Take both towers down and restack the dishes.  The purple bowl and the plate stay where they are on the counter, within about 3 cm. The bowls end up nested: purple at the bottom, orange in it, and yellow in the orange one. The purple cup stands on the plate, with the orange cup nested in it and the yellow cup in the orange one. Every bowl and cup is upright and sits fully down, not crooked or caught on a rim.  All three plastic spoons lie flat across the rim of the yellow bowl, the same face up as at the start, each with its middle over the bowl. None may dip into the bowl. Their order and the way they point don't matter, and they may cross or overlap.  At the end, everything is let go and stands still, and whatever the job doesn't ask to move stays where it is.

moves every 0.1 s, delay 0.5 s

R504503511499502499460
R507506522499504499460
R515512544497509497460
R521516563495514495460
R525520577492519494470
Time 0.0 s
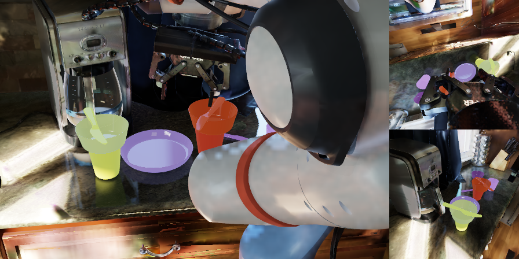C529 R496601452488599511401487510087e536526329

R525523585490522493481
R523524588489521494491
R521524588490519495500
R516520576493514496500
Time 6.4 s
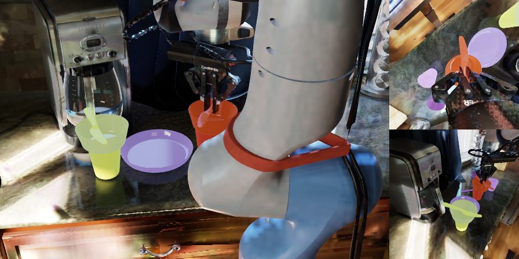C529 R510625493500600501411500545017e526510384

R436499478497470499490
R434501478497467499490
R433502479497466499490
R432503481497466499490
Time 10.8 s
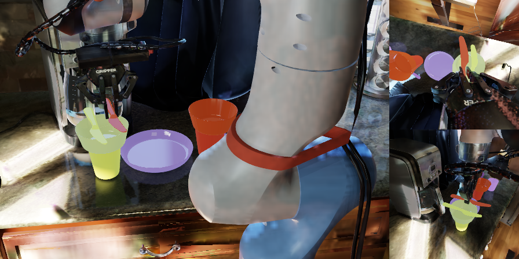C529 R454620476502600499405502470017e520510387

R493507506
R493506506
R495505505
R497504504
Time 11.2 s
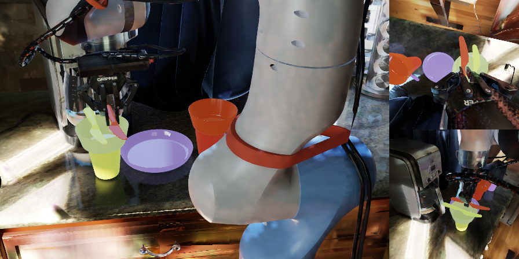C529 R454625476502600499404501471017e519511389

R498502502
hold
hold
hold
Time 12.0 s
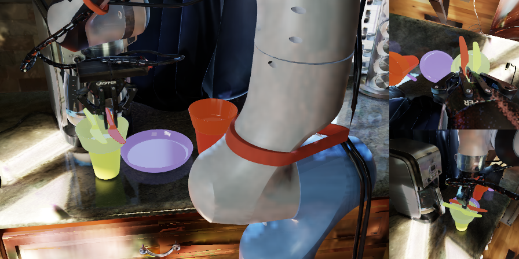C529 R452627477500600500404500471017e519511391

hold
hold
hold
hold
R501500500500500500514
R501500500500500500509
R501500500500500500509
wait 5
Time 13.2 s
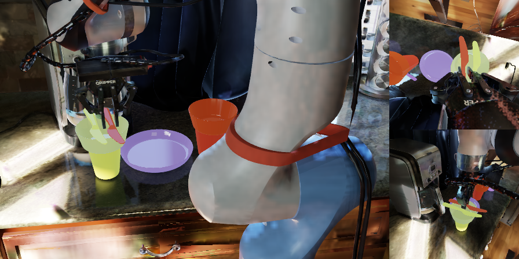C529 R452627477500600500404500471025e519511391

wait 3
R500490499
R500480499
R506472501500500499500
R511469501
R522472504500500497500
R532477506500499496500
R546484511501499493500
R556489515502499491500
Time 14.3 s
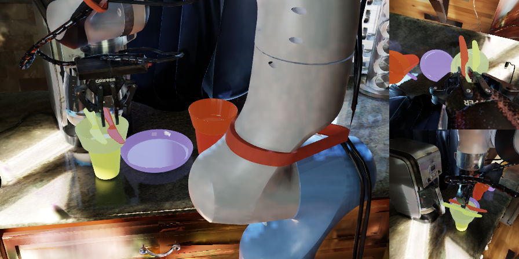C529 R452625478500600501404500471026e519511390

R568494518502499488500
R575497519502499486500
R577500517502498487500
R575500516502498489500
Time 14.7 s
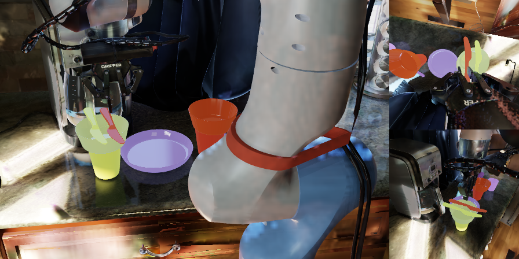C529 R458618480504600502404504473026e520510386

R561500510501497492500
R548500507500497495500
R527500501500497498500
R513500498500496500500
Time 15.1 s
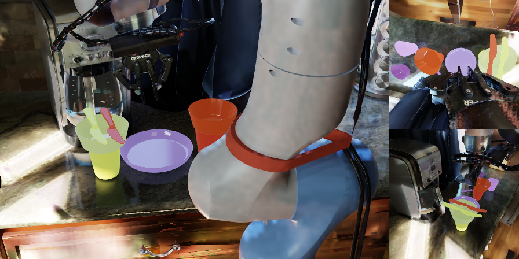C529 R478615488516599505404517476026e522510385

R504500496500496500500
R502499496500496500500
R501500496500496500500
R501500496500496500500
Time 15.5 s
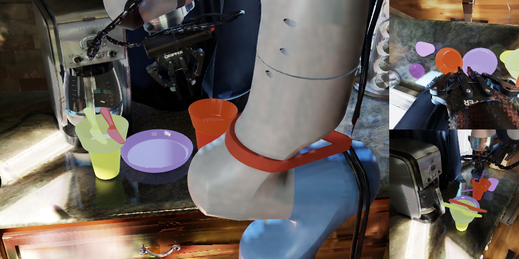C529 R496616493525597506406525478026e523510385

R501500496500497500500
R500500498
hold
hold
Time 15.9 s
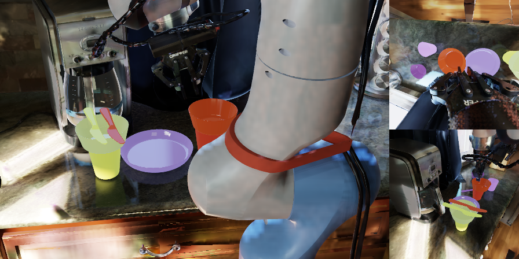C529 R498615493525597506406526477026e523510384

hold
hold
hold
hold
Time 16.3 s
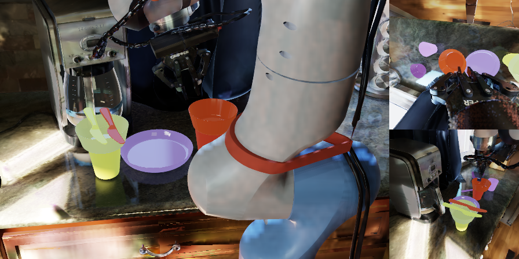C529 R499615492525596506407526475026e524510383

hold
R499508500
R499515501
R498521501
R498526501
R499524502
R499521503
R500517504
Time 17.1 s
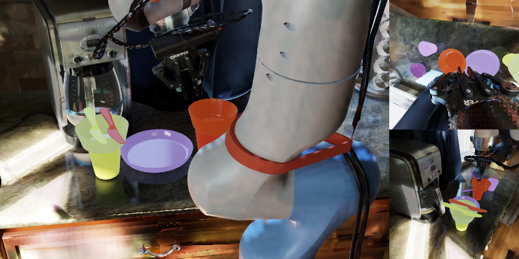C529 R498616492525597507407526474026e524510383

R500515504
R500515504501503499500
R500515503501503499500
R500512503501503499500
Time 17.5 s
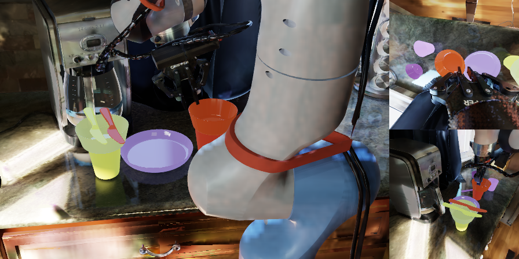C529 R498622491524597507407525472026e523510385

R500508503500503500500
R500505503500503500500
R500503504501503499500
R500503503501503499500
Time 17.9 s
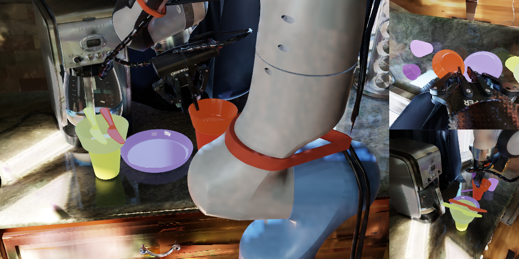C529 R498626491524597507407525472026e523510387

R499503503501503499500
R499503503
R499502503
R499501502
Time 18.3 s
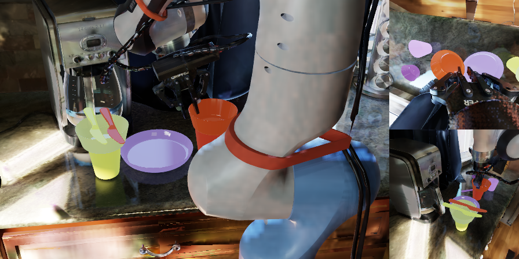C529 R498627491524597506407525472026e523510388

R498499502
R498498502
R499498502
hold
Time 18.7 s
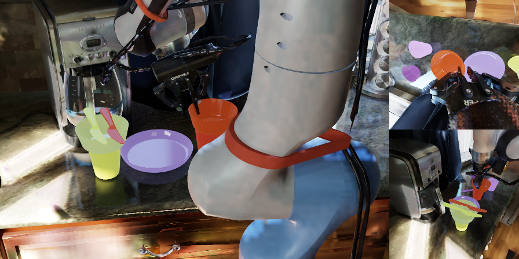C529 R498628492525597507407525474026e523510388

hold
hold
hold
hold
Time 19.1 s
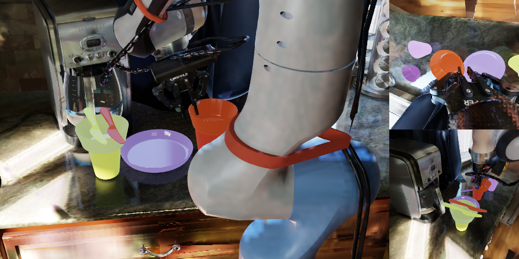C529 R498628492525597507407526475026e523510389

hold
hold
R501500499499500500474
R501500499499500500474
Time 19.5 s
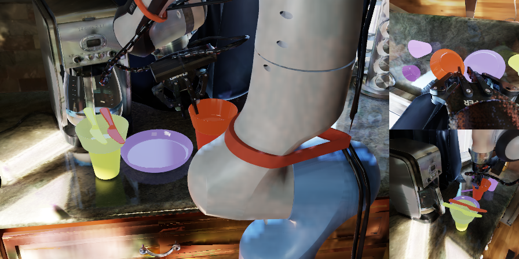C529 R498628492525597507407526475026e523510389

R501500499499500500476
R500499499499500500487
hold
hold
hold
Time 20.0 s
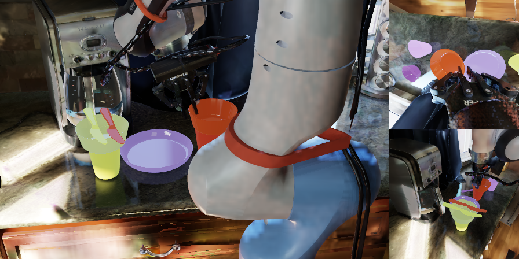C529 R498628492525597507407526475018e523510389

hold
hold
hold
hold
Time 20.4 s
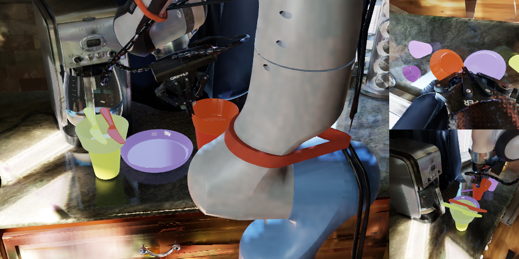C529 R498628492525597506407526475002e523510389

R499489499
R500479499
R507472505
R514469510
R532476522
R548485531
R562497541
R568507549
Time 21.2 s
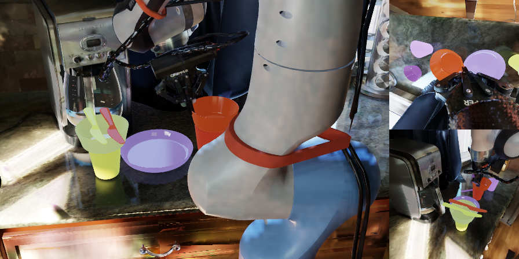C529 R498626493526596506407526475002e523510389

R570514556501499500498
R569518562
R568519563502498499498
R568519564502498499498
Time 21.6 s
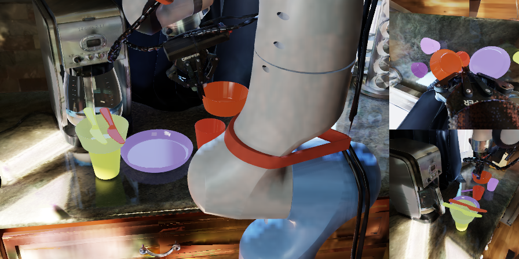C529 R507619499525597506407526475002e525510390

R568518565502497499498
R569518566502497499498
R562520560502498499498
R555522555502498499498
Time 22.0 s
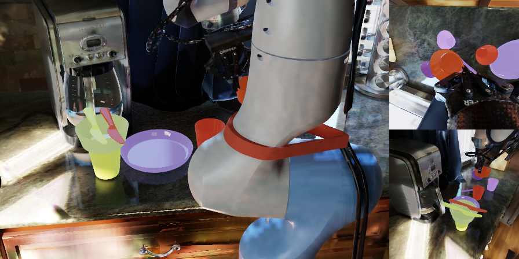C529 R529621513525597505406526476002e528512399

R536525541502498499498
R521526530502497499498
R509518519502497498498
R504509513503498498498
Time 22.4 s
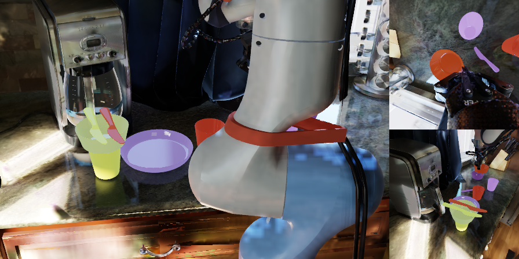C529 R550626529525597505406525476002e533518414

R503501509503498498498
R502498508503498498498
R502497506503498498498
R502498505503498498498
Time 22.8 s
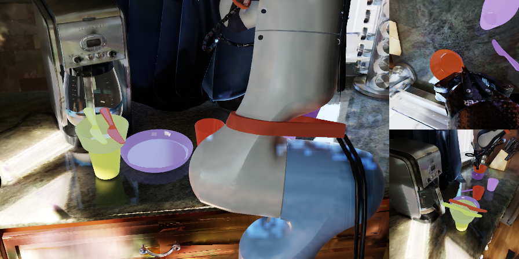C529 R561633538525597504406525476002e537524424

R501499504
hold
hold
R501502498
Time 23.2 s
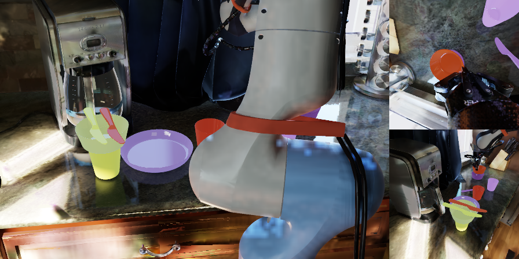C529 R562635540525597505406525475002e538526426

R500502497
R500502497
R500501498
hold
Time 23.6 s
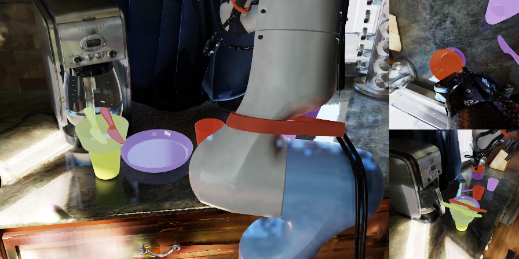C529 R562634542526596507407527474002e538526426

hold
hold
hold
hold
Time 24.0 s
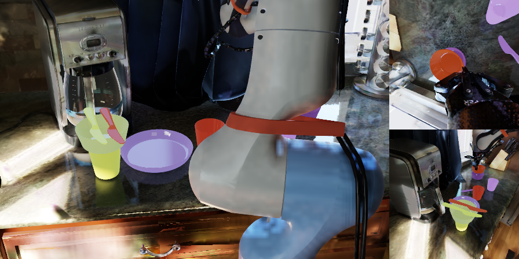C529 R562635541526596507407527474002e538526426

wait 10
R500507499
R500514499500500498498
R501522500
R500527501
R500527503
R500525505
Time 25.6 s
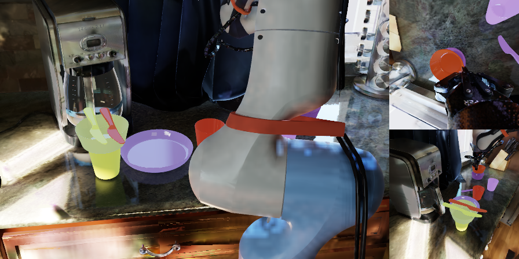C529 R562635541526596508407527474002e538526426

R501522506
R501520507
R501515507
R500511507
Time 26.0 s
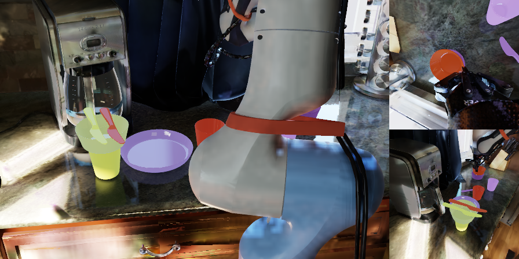C529 R562639540528596507408529475002e537526427

R500507506
R500506506
R501505506
R501505506
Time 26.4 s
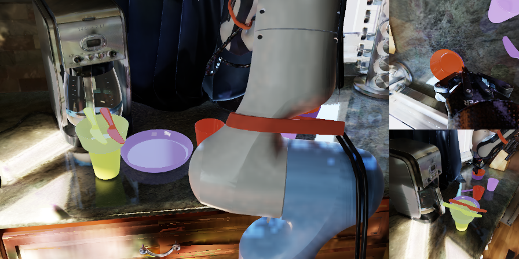C529 R562644539528596507408529474002e538527428

R501505506
R501504506
R501502506
R501500505
R501499503
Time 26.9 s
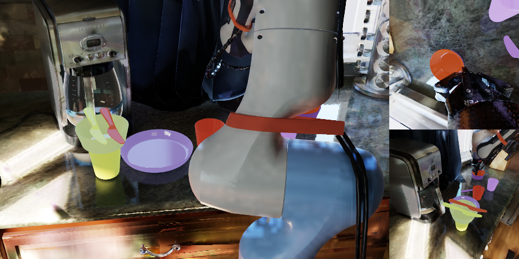C529 R562645540528596508408529474002e538528429

hold
hold
hold
R500500498
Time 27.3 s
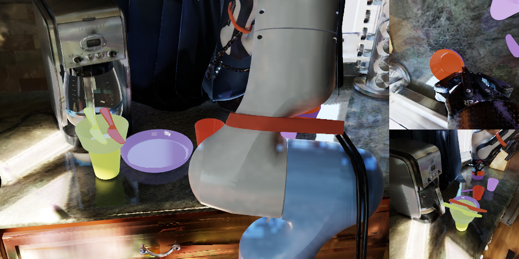C529 R562647541528596508408529474002e538529430

R500500498
R500500498
R500500498
R500500498
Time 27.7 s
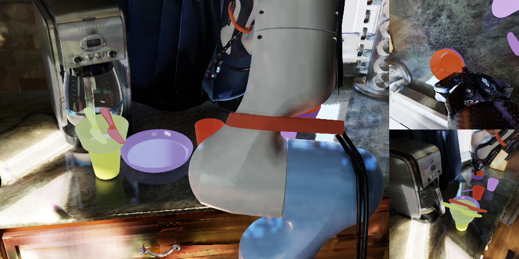C529 R563647541528596508408529475002e538529431

R500500498
R500500498
R500500498
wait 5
R499499499500500500519
R499499499500500500519
R499499499500500500519
R500499499500500500514
hold
hold
hold
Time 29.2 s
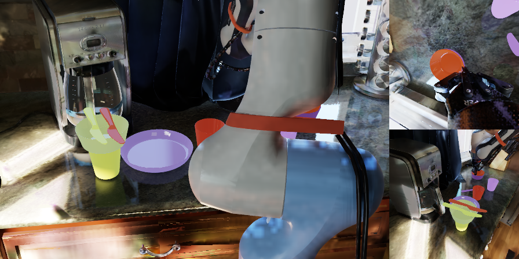C529 R563647541528596508408529475004e538529431

hold
hold
hold
hold
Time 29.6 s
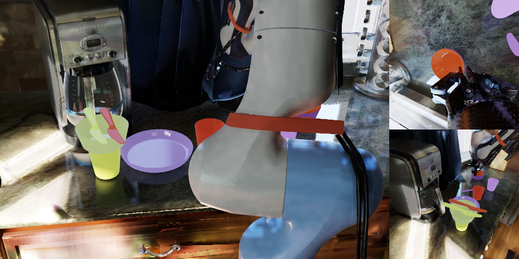C529 R562647541528596508408529474020e538529430

hold
R499489499
R498478498
R483470487
R468466477
R447470460
R432475446
R425480437
R424482433499501502500
R427482432
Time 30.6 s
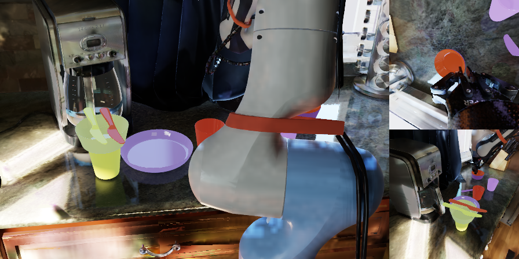C529 R562641540529595508408530475020e537527427

R428482433
R428482434501502503500
R427483436501502504500
R425482439500502504500
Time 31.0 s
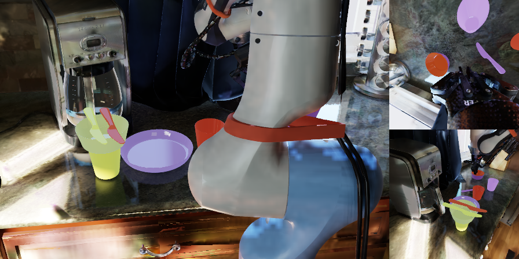C529 R542633528529595507408530474020e531519416

R424482443500502503500
R420482450500501503500
R417482456500501503500
R415483462500501503500
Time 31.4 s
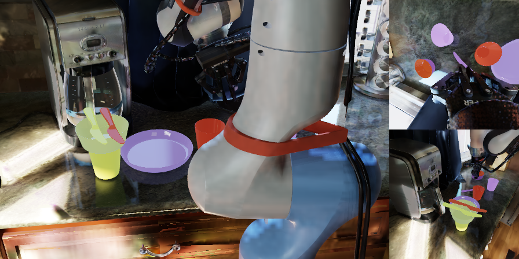C529 R520628510529595507408530473020e526513402

R413483466500502503500
R411482471499502504500
R408481473498502504500
R406483475497502504500
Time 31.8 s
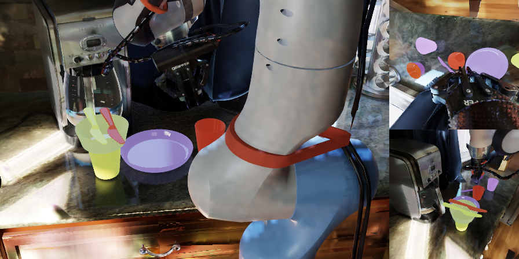C529 R496623494528596507408529473020e523510390

R404486476497502504500
R410494480496502504500
R418500483495502504500
R441511491495502503500
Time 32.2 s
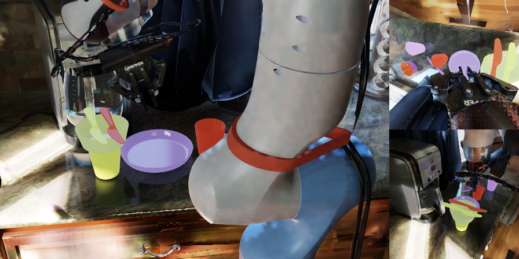C529 R472617482528596510408530474020e520510386

R460520499496502502500
R476518504497502501500
R484513506497501501500
R486506506
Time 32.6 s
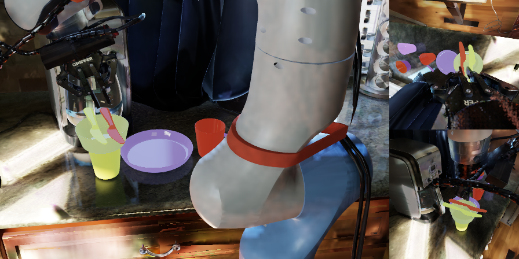C529 R448611473527596511408529474020e516511390

R487502505
R488501504
R489501503
R491502502
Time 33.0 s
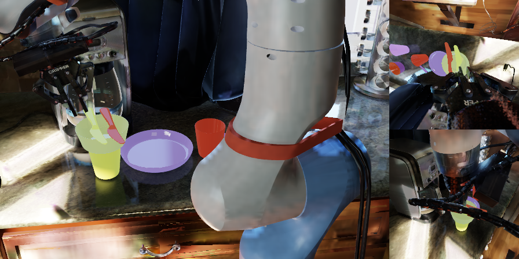C529 R438615471526596508407528475020e512513396

R493502501
R496502501
hold
hold
